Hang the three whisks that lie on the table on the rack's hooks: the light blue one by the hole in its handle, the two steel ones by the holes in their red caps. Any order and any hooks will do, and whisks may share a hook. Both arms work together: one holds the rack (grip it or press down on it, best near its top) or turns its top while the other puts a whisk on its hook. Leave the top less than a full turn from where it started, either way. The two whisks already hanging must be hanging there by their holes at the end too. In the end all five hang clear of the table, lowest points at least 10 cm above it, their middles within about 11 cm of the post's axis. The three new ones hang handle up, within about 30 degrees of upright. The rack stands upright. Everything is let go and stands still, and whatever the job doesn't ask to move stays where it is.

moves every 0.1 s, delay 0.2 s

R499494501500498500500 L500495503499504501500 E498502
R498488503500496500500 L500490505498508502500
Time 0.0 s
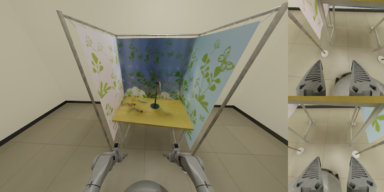C531 R562721343499588547600503497119e550613228 L445719345499588548600501500119e434613229 E500530

R498486503499495499500 L498485508499510504500
R498488503499496499500 L497486508499509504500
R499486505500496499500 L497487508498509503500
R499485504500495499500 L497486509498510503500
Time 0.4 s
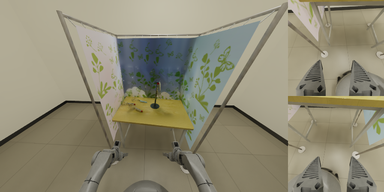C531 R561717344497589546600503502119e552613228 L446716346502589546599504489119e430612232 E500530

R499485504499495499500 L496485509499510504500
R499487504499496499500 L495486508499509504500
R499486505500496500500 L496486508499509503500
R499485504500495500500 L496486509499509503500
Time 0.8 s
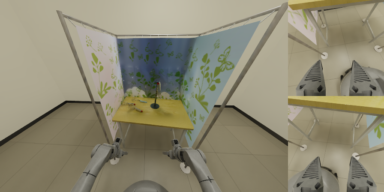C531 R560711345494589545600502508119e555614229 L446711348504590543597507475119e422610238 E500530

R498485504499495499500 L496485509499510504500
R497486504499495499500 L497486508499509504500
R497486505500495500500 L495486509499508504500
R498485505500495500500 L496486509498509503500
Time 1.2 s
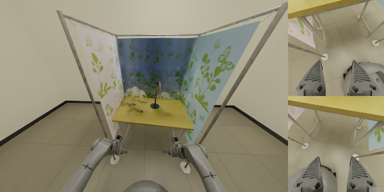C531 R560706346492590544599501514119e559614231 L447707350507591540592510462119e415607245 E500530

R497485504500495500500 L496484510498510504500
R497486504500496500500 L496485510499509503500
R497486504499496500500 L497485510499509503500
R496485504499495500500 L497485508499509503500
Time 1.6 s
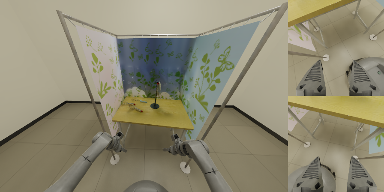C531 R559700348490590543598501520119e564614233 L446702353508593536586512450119e409602253 E500530

R497485505500495499500 L497484510499509503500
R497487504500496499500 L497486509499509503500
R496486503499496500500 L497485509499509503500
R496485504499495500500 L498484509499509503500
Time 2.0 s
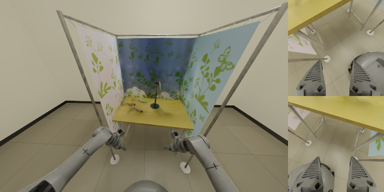C531 R558695349488590542597501526119e569614237 L446697355509594533578514439119e404596260 E500530

R501485504499495498500 L498483510499509503500
R507485505499496497500e546487522 L498485510499509503500
R508484506499496497500e537487521 L497485510499509503500
R509484509500496497500 L498483511499509503500
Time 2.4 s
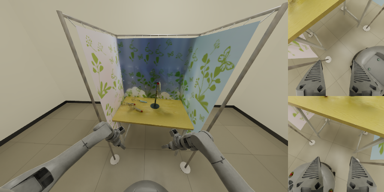C531 R554690349483590540595503532119e580612241 L447692357509595529569515429119e399589268 E500530

R504485507500495498500 L497482512499509503500
R502487505500496499500 L497483513500509503500
R502486505500496499500 L496484514500509503500
R499486504500495499500 L496484512499509503500
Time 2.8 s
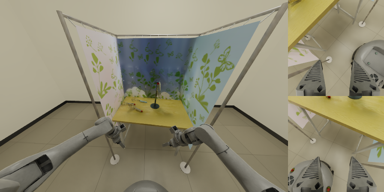C531 R556684351483591538592501538119e591607248 L447687358509596525558515420119e397581276 E500530

R501485505500495498500 L496482514500509503500
R501486505500496499500e518486515 L496483513500509503500
R502485506500496499500 L497484512499509503500
R502484507500496499500 L497484513499509503500
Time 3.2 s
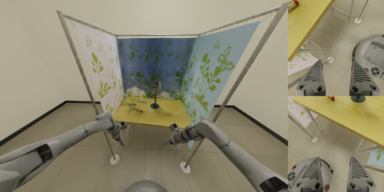C531 R555679352481591536590501544119e597603253 L447682361509597521546515412119e396574282 E500530

R499485504499495499500 L497482514500509503500
R500486505500496499500 L497484512500508503500
R502485506500496499500 L497484511500509503500
R500486504500495499500e515482514 L498484511499510503500
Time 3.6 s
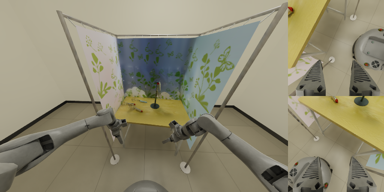C531 R554673354480592534587501549119e602598258 L447678364508598518533514407119e396567288 E500530

R500484505500495499500 L498483512499510503500
R501484508500497500500 L498484512500508503500
R498485505500496500500 L499485511500508503500
R498486503499495499500e514479514 L499485509499510503500e503477514
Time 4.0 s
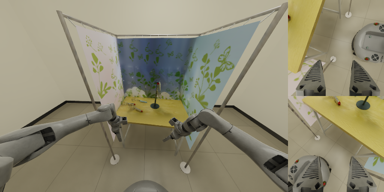C531 R554668356479592532584500555119e607592263 L447672366506599515520513403119e396561292 E500530

R498484503499495499500e515476516 L500484510499510503500e503474515
R504481512502497499500 L498480517500508502500
R501482509501497500500 L499482513499509502500
R499485505500496500500 L500484509499510503500
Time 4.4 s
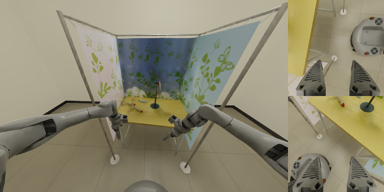C531 R553663356477593529580501560119e611586269 L446668368503599512506511401119e398554297 E500530

R500485506500495499500e510479514 L500484510499510503500e506477512
R500486505500496499500e511477513 L500486509499509502500e506475512
R502485510 L500485513501504501500
R501492506 L501492508
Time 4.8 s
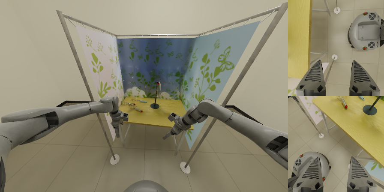C531 R552658357476593526576501565119e613581273 L446663370501600508491508401119e400548301 E500530

L501499501
R498500499
R498500499
R498500499
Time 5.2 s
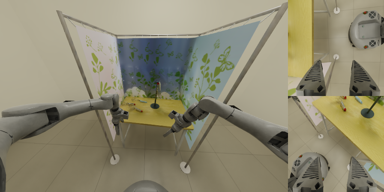C531 R553656359476593528576500565119e615578274 L447661372500600509490509401119e400545302 E500530

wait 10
R497499500e499500502
R488496500499499502500e498499506
R477492502499497504500e495497511
R465486503499496506500e492496517
R454480503498495507500e489493522
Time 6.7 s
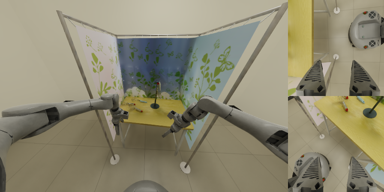C531 R549655358473593526575503566119e614577276 L446661372500600509490509401119e400545302 E500530

R446473503498494508500e487490528
R441466504498493508500e485485532
R439462501498492508500e483480535
R439456500498491507500e481475536
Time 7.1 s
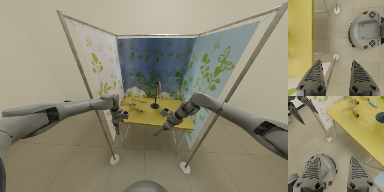C531 R529649356462591518568515572119e610574285 L446661372500600509490509401119e400545302 E500530

R441453496498490506500e479468538
R445452493498490504500e479461537
R452452491498491502500e478455535
R460452493499492499500e477449532
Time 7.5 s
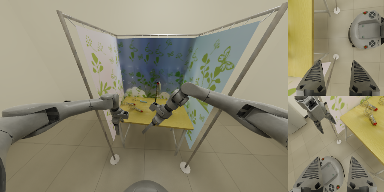C531 R504634351452587505556526579119e602564299 L446661372500600509490509401119e400545302 E500530

R470455495500494497500e477443528
R479457498500496495500e478438522
R488460503501498493500e478435516
R494461509503500492500e479433509
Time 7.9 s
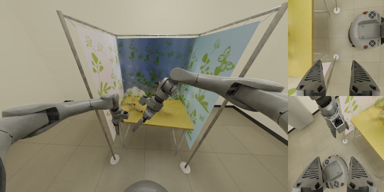C531 R490619344453588495548530582119e594545310 L446661372500600509490509401119e400545302 E500530

R501461514504502492500e481433502
R507461519506505491500e482434496
R511461524507507491500e483437490
R514460529508508492500e484441486
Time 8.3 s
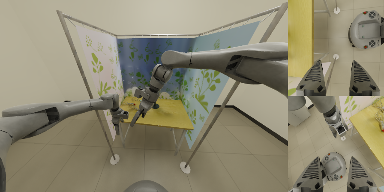C531 R489606345464593495553525581119e586520313 L446661372500600509490509401119e400545302 E500530

R515459531508509494500e486445482
R515459530509509495500e488451480
R515460529509509496500e489458479
R514463526508508496500e491465480
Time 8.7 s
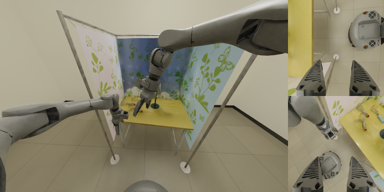C531 R496593354474596506565512575119e580497308 L446661372500600509490509401119e400545302 E500530

R512468522507507497500e492472483
R509476516506505498500e495480486
R506484511504503499500e498488491
R502492505e499495497
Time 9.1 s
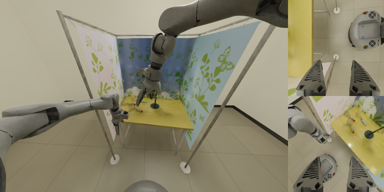C531 R501580363480596518573503568119e577485301 L446661372500600509490509401119e400545302 E500530

R501498501
hold
hold
hold
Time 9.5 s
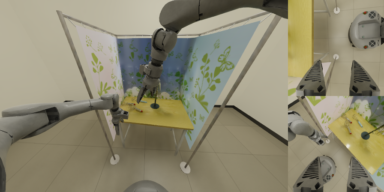C531 R502577365481596521575501567119e577482300 L446661372500600509490509401119e400545303 E500530

hold
B505499500
B509497499
B514496499
B518495499
B520494499
B521494499
B521494499
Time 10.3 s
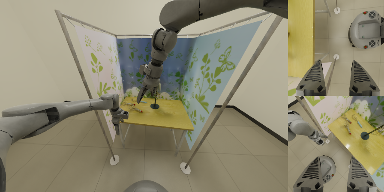C530 R503575369481596521574501567119e578480304 L447659376500600509491509401119e401543306 E500530

B521494500
B521494500
B521493499
B521493499
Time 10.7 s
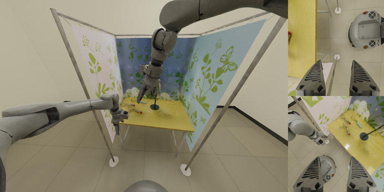C530 R503575369480596520573501568119e578480305 L446658375500600509492509401119e402542304 E500530

B521493499
B521493499
B521494499
B520494499
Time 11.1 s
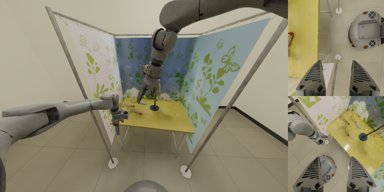C530 R503576368481596520574501567119e578481304 L447660375500600509491509401119e402544305 E500530

B520494500
B520494500
B521493499
B521493499
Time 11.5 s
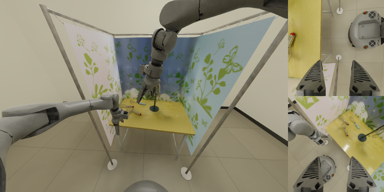C530 R505571371480596520573501568119e581476307 L449655377500600509492509401119e404539306 E500530

B521493499
B521493499
B521494499
B521494498
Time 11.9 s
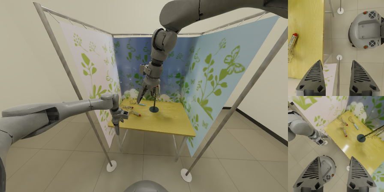C530 R503575368480596520574501568119e579479304 L447658375500600509492509401119e402542304 E500530

B521494498
B521494499
B521493499
B521493499
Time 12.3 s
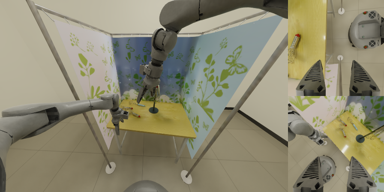C530 R503575367480596520574501568119e578480303 L447659373500600509492509401119e402543302 E500530

B521493498
B521493499
B520494499
B520494499
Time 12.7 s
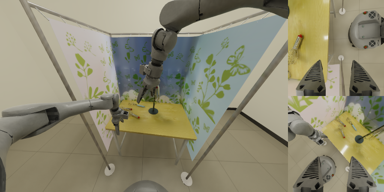C530 R504574368481596521574501567119e578479303 L448658375500600509491509401119e402542304 E500530

B520494498
B521493498
B521493498
B521493499
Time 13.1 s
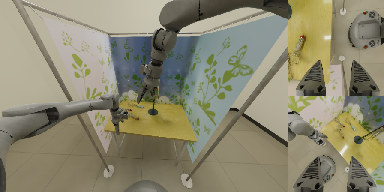C530 R503573366480596520574501567119e578477301 L447656373500600509491509401119e402540302 E500530

B521493499
B521494499
B521494499
B521494499
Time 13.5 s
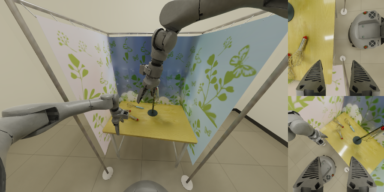C530 R504575369481596521574501567119e578480304 L448659376500600509490509401119e402543306 E500530

B521494498
B521493498
B521493498
B521493499
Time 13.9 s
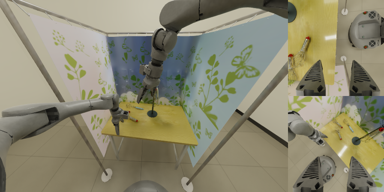C530 R503574368480596520574501568119e578479304 L447658374500600509491509401119e402542304 E500530

B521493499
B521494499
B520494499
B520494499
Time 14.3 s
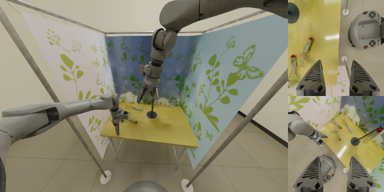C530 R503577365481596521574501567119e577482300 L447661372500600509491509401119e401545302 E500530

B520494499
B521493499
B521493498
B521493498
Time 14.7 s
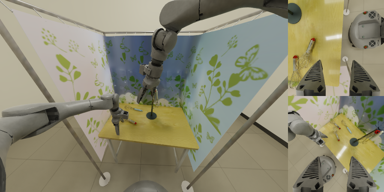C530 R503574369480596520574501568119e578479304 L446658375500600509492509401119e402542304 E500530

B521493498
B521494499
B521494499
B521494499
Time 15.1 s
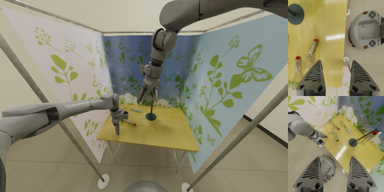C530 R502576367480596520574501568119e577481303 L446659374500600509491509401119e401544303 E500530

B521493499
B521493499
B521493499
B521493498
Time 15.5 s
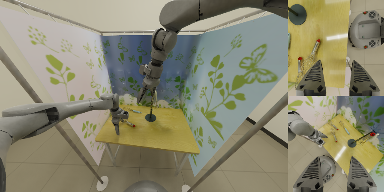C530 R506577365480596520574501567119e581482301 L450661372500600509491509401119e405545301 E500530

B521494498
B521494499
B521494499
B521494499
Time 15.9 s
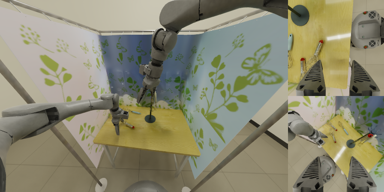C530 R503573368480596520573501568119e579478304 L447657374500600509492509401119e402541303 E500530

B521493499
B520493499
B520493498
B520493498
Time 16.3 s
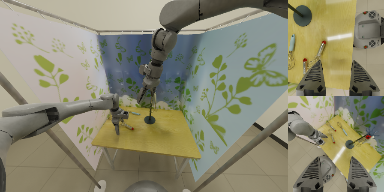C530 R502573370480596520574501567119e577478305 L446657377500600509491509401119e400541306 E500530

B521494498
B521494499
B521494499
B521494499
